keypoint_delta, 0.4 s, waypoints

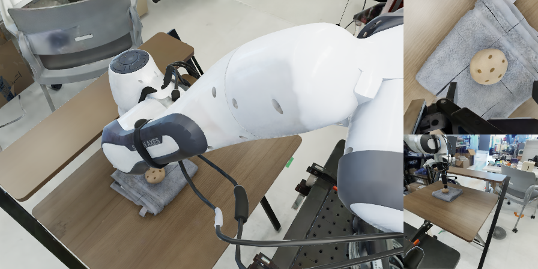R -124 738 437, 0 100 1, -100 0 -9, 89. Camera 812, 0 81 58, 100 0 0

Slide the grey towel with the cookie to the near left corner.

R497554518505500499495500502
